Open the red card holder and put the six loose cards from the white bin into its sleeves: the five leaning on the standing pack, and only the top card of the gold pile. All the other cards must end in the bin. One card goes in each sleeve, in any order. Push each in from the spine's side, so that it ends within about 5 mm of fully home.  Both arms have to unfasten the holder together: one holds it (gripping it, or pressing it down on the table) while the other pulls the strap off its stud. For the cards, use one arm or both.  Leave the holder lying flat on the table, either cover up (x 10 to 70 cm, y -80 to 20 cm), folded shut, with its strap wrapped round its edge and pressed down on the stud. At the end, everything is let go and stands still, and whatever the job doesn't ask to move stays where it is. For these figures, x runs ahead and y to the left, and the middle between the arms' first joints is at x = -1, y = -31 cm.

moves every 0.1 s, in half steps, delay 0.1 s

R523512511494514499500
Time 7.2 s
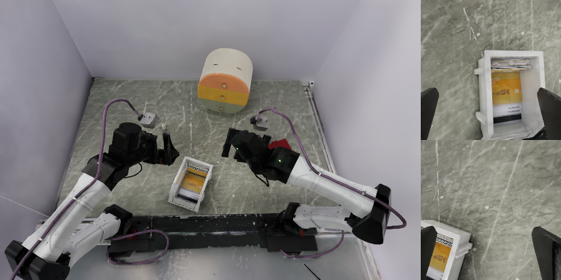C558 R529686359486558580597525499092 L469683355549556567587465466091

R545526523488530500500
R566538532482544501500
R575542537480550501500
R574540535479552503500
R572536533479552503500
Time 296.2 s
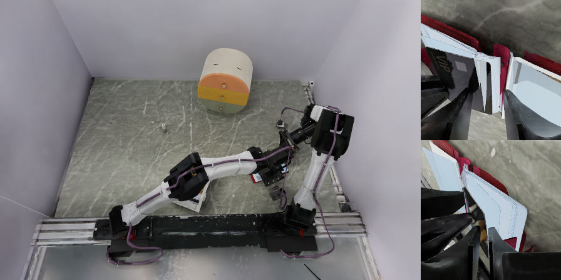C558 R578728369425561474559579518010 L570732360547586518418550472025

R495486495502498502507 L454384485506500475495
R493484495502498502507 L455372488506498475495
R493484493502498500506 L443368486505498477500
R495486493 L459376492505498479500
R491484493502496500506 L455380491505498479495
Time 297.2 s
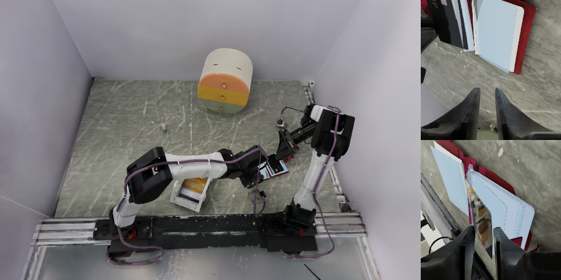C558 R577727369425562476559579519021 L550713352555581521424559474013

R477480480498498502505 L420422482501494490500
R471476476 L411426487497480492500
R464470469 L404432492495466491500
R464468469493498503500 L416450496495466495500
R460460468492498499500 L404464496492458499500
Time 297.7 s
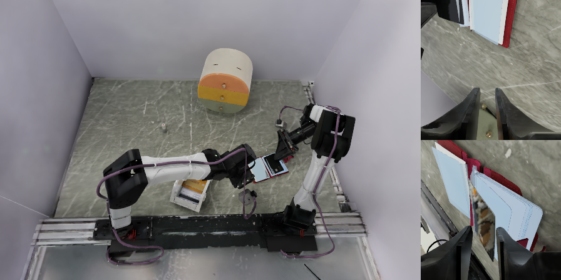C558 R575726368427565477560576524025 L537706349555580524427560467013

R460452470492500497500 L395470497492452501500
R466452471490500499500 L406474497492458501500
R460446466490502497500 L400468496492456501500
R457442460487506494500 L396466495492452499500
R460440456484506496500 L406472495494460499500
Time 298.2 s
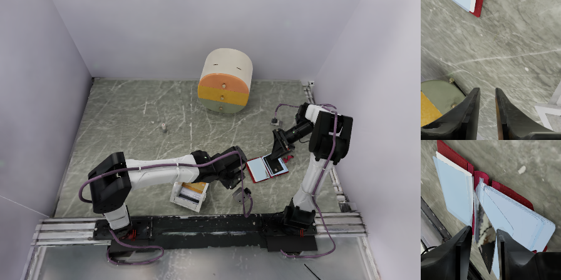C558 R572726368432570480564571530026 L525706349548582532436557449013

R456440455485506490500 L396474493494456501500
R454446453486508488500 L392476495492452501500
R459452450483508490500 L404478496494458501500
R457456449486508488500 L393478497494454501500
R456462451486508484500 L387480496492450503500
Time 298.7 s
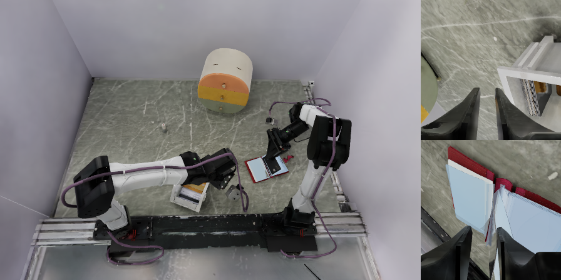C558 R567723368439577483570563533026 L513705347540584537446554435013

R463466448484508488500 L400482494493458503500
R459470448486508484500 L394486495493454503500
R461476448488510482500 L394490493493452503500
R467478447486510484500 L404492494493458503500
R471478451488508486500 L425504499498470502500
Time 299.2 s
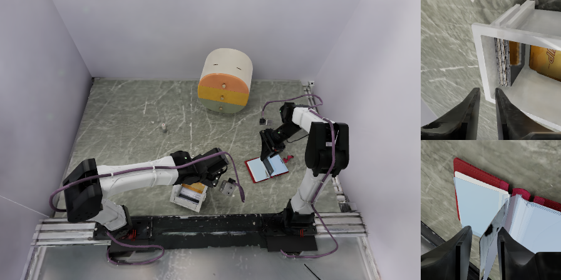C558 R560724365449585487578552535026 L499706347528587541464549421013

R478480454486510488500 L447516502500482500500
R481484451485508490500 L459526504502488500500
R483484451485508492500 L471518508505490497500
R483484449483506493500 L482506512505492493500
R483482449482506495500 L486500510505492493500
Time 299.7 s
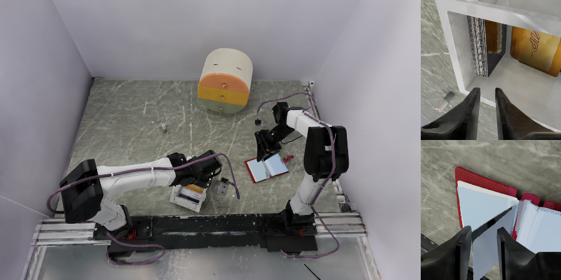C558 R559724365457590491583544535026 L493712347524588540467546418013

R481486449482506497500 L487494508505492495500
R479490447484506496500 L487490506505494497500
R477494446484504496500 L485490504503494496500
R475500446482504495500 L484492502502494498500
R475500446482504497500 L482492501502494498500
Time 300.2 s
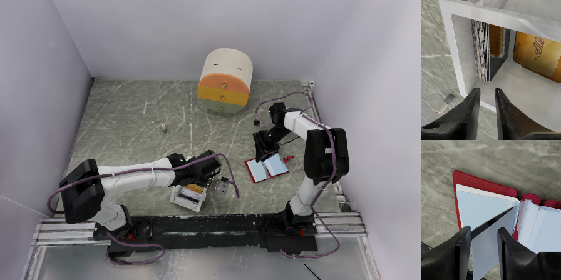C558 R558725365462592494586537535027 L494713348525588541468548418013

R477500446480504501500 L482492501502494498500
R477498446479504503500 L484492502502494498500
R479498447479502505500 L488486502
R479498447479502507500 L494484501
R479498447479502507500 L496488501
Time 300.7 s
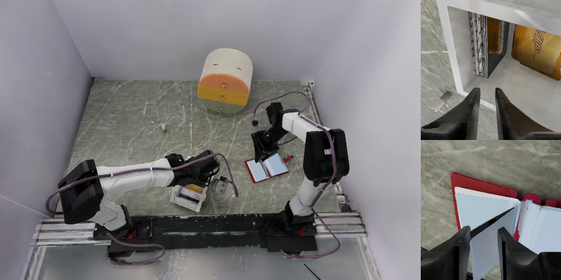C558 R557725365465594495587534534027 L492713348524587542470548417013

R479496447479502507500 L496496499
R479496447479502507500 L496504499
R479496447479502507500 L496504497
R479496447478502509500 L496504497
R479496447478502509500 L496504497
R479496447478502509500 L498504498
R479496447478500509500
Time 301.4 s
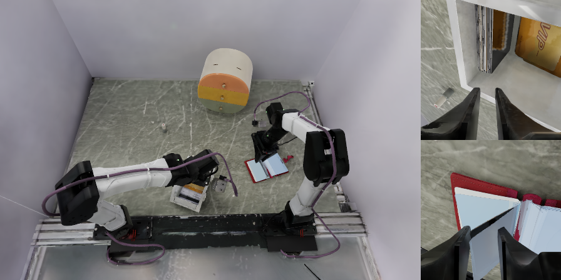C558 R557725365465594495588534534027 L492711348525587543471549418013

R479496447478500509500
R500500500500500500500 L500500500
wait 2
R496500497
R494500497
R489496494494500501507 L505512507
R483492490490500499507 L508524513
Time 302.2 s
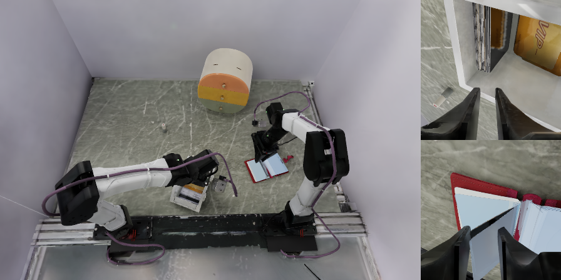C558 R557725365465594496588534534029 L491711348524587543471549417013

R480486485486500498514 L513536520500500498500
R479478467476500497510 L517546525
R472474454474502498509 L519540521503504496500
R470474441472504498500 L522530515503506494500
R471486431472504500500 L523514511505506493500
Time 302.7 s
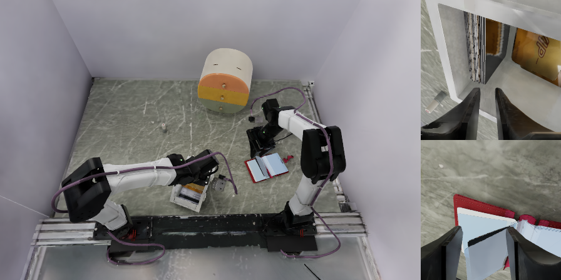C558 R554726371467594499587531537045 L491718351522588543472548416013

R473494432472506500500 L521506509503506494500
R493474438473506502494 L517504507503506494500
R508454443473506504494 L514504504501506496500
R529440452470504512489 L514504504
R540430459469502520493 L512506504
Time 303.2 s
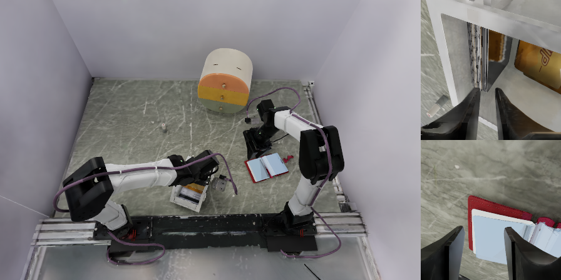C558 R552724369467594497588532536038 L492718352524587544473549417013

R550428465468500528488 L510506501
R546434458465498531492 L508506501
R540452449461494535492 L504502501
R532460446460492539500
R530466448462492541500
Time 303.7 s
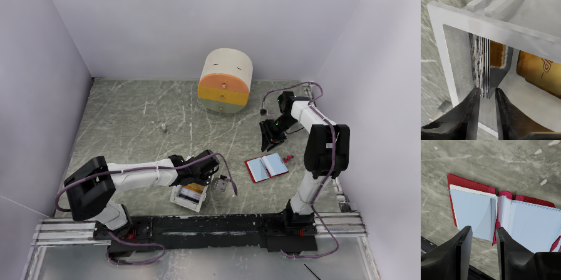C558 R565718374457590494584543533024 L493719352526587543471549418013

R527468451463492543500
R525466455465494544500
R520462458465494546500
R518458460465496546493
R516456462467496548493
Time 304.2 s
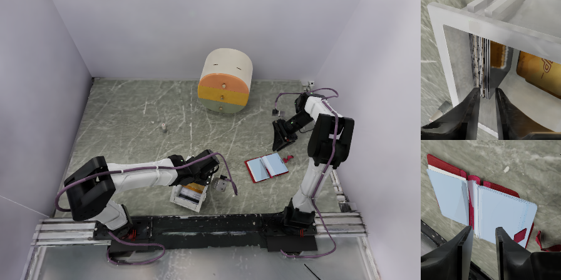C558 R576721376445583487577556532023 L493719352526587543471549418013

R500452456468498540495
R492452454468500540500
R486452456470500538500
R485454462471502536500
R484460459471504532500
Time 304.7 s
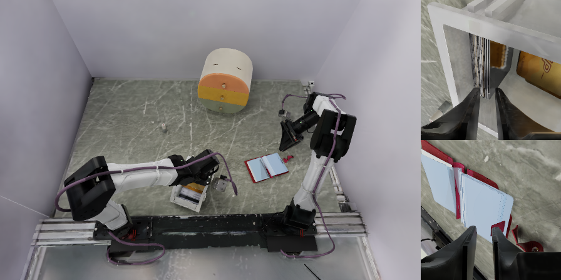C558 R583723378436574480567567532017 L493719352526587543471549418013

R478460458472506528500
R471458460474506527500
R469460463474506525500
R471464463472506524500
R473466464472506524500
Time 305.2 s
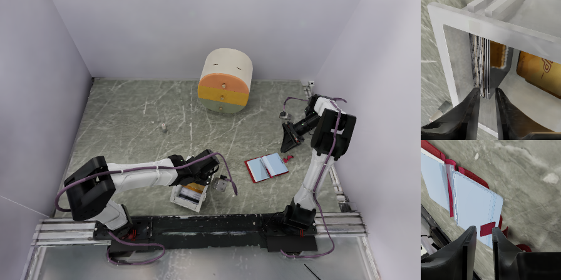C558 R584726377433571478564570531017 L493719352526587543471549418013

R473460466475508523500
R474452468477508521500
R472446468477508521500
R472446468477508521500
R472446468477508521500
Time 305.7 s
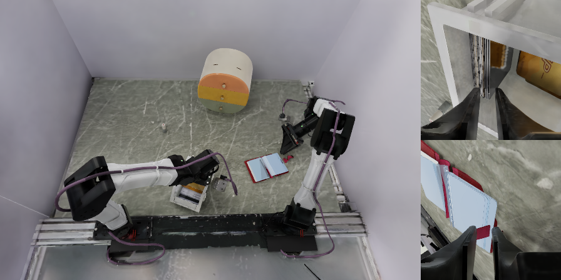C558 R584728377432570477563571531017 L493719352526587543471549418013

R472446468477508521500
R474448468477508519500
R476452468478506515500
R480460469478504511500
R486466472481502507500
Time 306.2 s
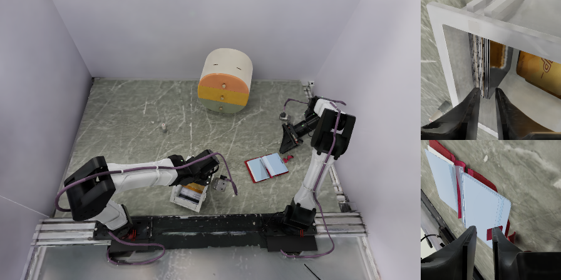C558 R582724376427565477559576526017 L493719352525587543471549418013

R491472477483500506500
R495478481488500502500
R498486488492500501500
R497492490494500501500
R499496492
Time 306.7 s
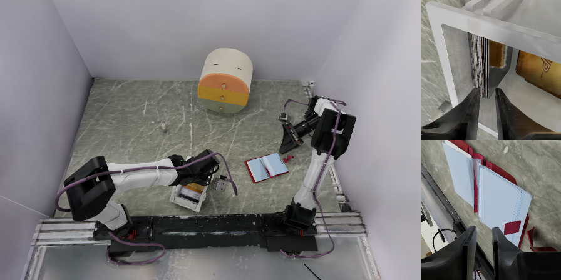C558 R581721374425561474558579522017 L493719352525587543471549418013

R499496494
R499498494
R499498494
R499498494
R499498494
R499498494
R499498494
R499498494
R501498496
R500496498
hold
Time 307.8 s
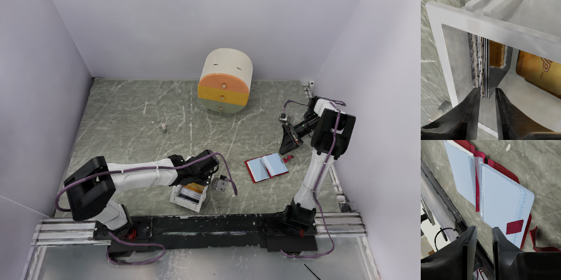C558 R581721373425561474557579521017 L493719352525587543471549418013

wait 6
R498504498 L500502498
R497510495 L499506496
R495516495 L499508494
R493520495 L497510492
R494520499 L497510492
R493524503 L499512490
R493530505507498497500 L497514490
R495530507507500497500 L497514492
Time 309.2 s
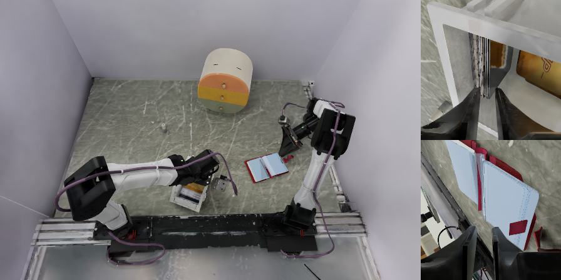C558 R580722370425559471556581517017 L493719352525587543471549418013

R496530512508500497500 L497514492
R499528518513500496500 L497514492
R499528518513498496500 L497514492
R501528518513500496500 L497514492
R501528518513500496500 L495512493
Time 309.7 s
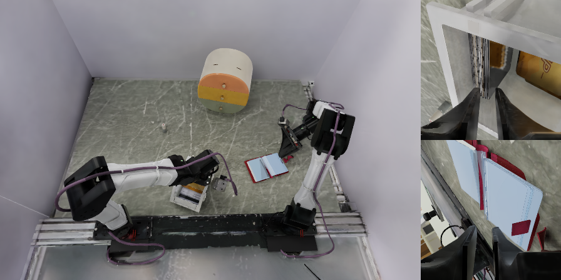C558 R579722369424558471556581516017 L493720352525587543471549418013

R501528518513498496500 L497508495
R501526520515498496500 L501502496
R501522518512498498500
R502518514510500497500
R503512508
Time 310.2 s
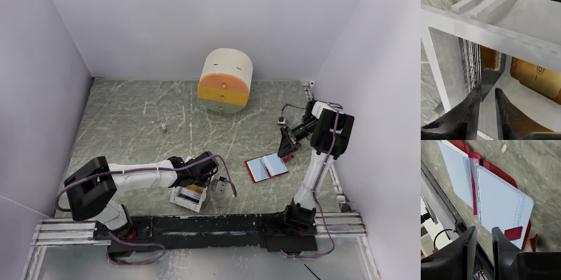C558 R579725371425561473558579520017 L493721351526587543472549418013

R501506504
hold
hold
hold
hold
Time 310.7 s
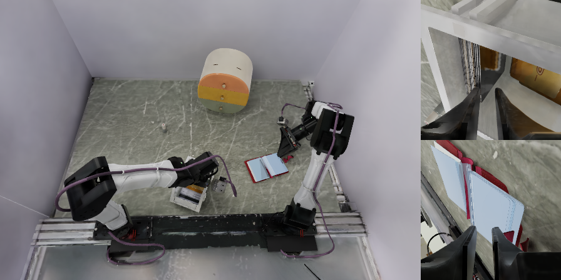C558 R579726372426562474558579521017 L493721351525587543472549418013

R500500498 L500502500
R498504498 L500504500
R498508498 L500506500
R498510500 L500508500
R500512502 L498508498
R500514502 L497508493
R500516500 L495508489
R498518500 L496508485
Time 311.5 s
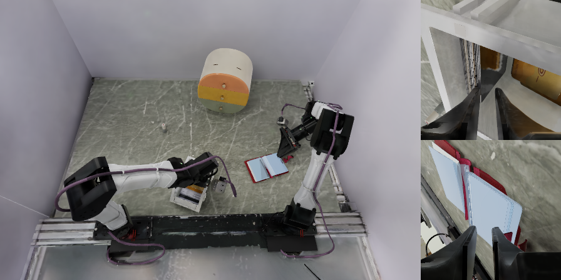C558 R580727372426562474558578522017 L493721351526586544472550418013

R498516498 L494508483
R498514498 L494510483
R498514498 L494508487
R498512498 L495508489
R498512498 L497508492
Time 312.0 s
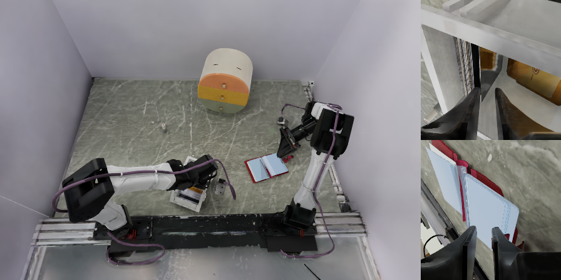C558 R580727372426562475558578522017 L492721350526586545472551419013

R498510498 L497508492
R498506498 L497508492
R498504498 L497508492
L497508492
L497508493
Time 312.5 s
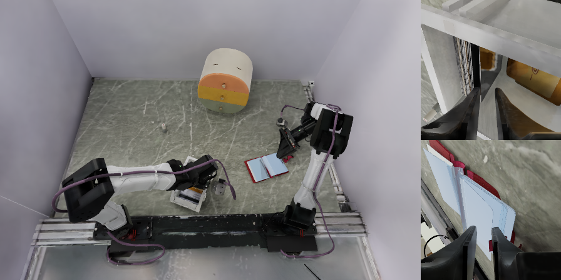C558 R579728372426562474558579521017 L492721350526586545472551418013

L497508493
L497508493
L497506493
L497506493
L497506495
L497506495
L497506495
L497506495
L497506495
L497506495
L497506495
R500498500 L497506495
R500494500 L497506495
R498492500 L497506495498500502494
R496490497 L497506495498500502494
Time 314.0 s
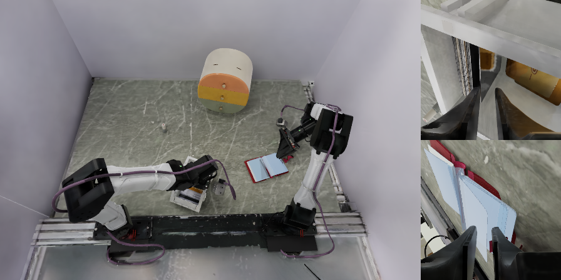C558 R579728372425561474558579520017 L492721350526586545472551418012

R492490497 L495508491
R488490496 L495514489
R490492497 L494516485
R494496499 L494516485
R496496501502496498493 L495516489
